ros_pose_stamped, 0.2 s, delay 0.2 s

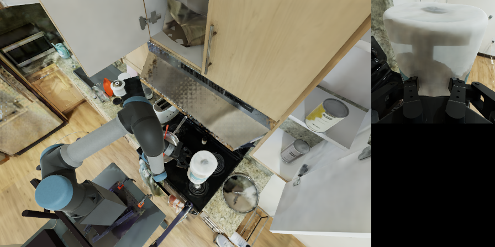R 527 -255 398, 28 -82 -50, -94 -34 2, 41. Camera 228 -460 1444, 40 34 -85, 64 -76 0
pose: {position: {x: 0.5273, y: -0.2548, z: 0.3978}, orientation: {x: 0.710, y: -0.496, z: 0.404, w: 0.294}}
gripper: {position: 0.0408}

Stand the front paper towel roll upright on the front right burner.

pose: {position: {x: 0.5023, y: -0.2609, z: 0.2584}, orientation: {x: 0.722, y: -0.452, z: 0.445, w: 0.276}}
gripper: {position: 0.0019}
